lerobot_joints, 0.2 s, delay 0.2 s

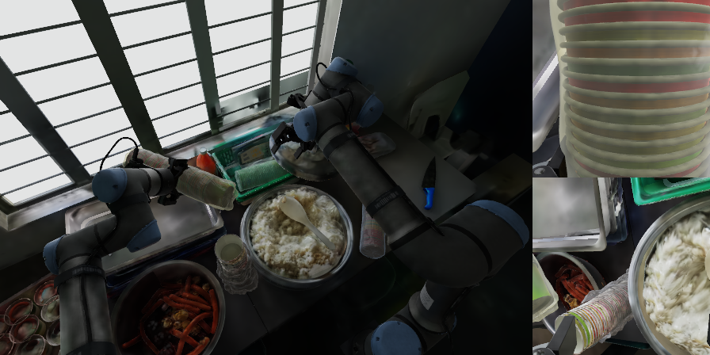R joints -91 -101 -68 -97 122 11, 578 -306 453, 6 53 -85, -19 -82 -53, 88. L joints -93 -107 -80 -55 57 -47, 691 -8 397, 38 -57 -73, 43 -60 68, 80. Camera 71 68 1129, 53 -32 -78, -52 -85 0
{"right_j1.pos": -91.0, "right_j2.pos": -101.2, "right_j3.pos": -68.2, "right_j4.pos": -97.2, "right_j5.pos": 122.3, "right_j6.pos": 11.3, "right_grip.pos": 100, "left_j1.pos": -92.9, "left_j2.pos": -106.9, "left_j3.pos": -79.9, "left_j4.pos": -54.7, "left_j5.pos": 57.0, "left_j6.pos": -47.2, "left_grip.pos": 92}

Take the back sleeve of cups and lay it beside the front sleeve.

{"right_j1.pos": -86.2, "right_j2.pos": -105.9, "right_j3.pos": -57.4, "right_j4.pos": -100.9, "right_j5.pos": 129.1, "right_j6.pos": 11.0, "right_grip.pos": 100, "left_j1.pos": -95.8, "left_j2.pos": -105.4, "left_j3.pos": -71.5, "left_j4.pos": -74.3, "left_j5.pos": 49.5, "left_j6.pos": -29.5, "left_grip.pos": 46}
